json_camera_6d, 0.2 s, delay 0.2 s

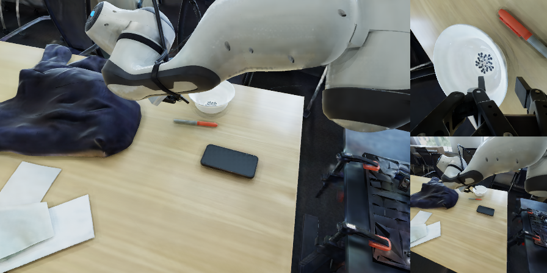R -43 -128 775, 53 33 78, -71 67 20, 43. Camera 578, 0 -66 -75
{"arm": {"position": [-0.043, -0.128, 0.775], "rotation": [0.460, 0.667, -0.587, -0.714, 0.670, 0.202], "gripper": 0.043}}

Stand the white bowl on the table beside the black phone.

{"arm": {"position": [-0.038, -0.114, 0.794], "rotation": [0.459, 0.670, -0.583, -0.726, 0.661, 0.189], "gripper": 0.045}}
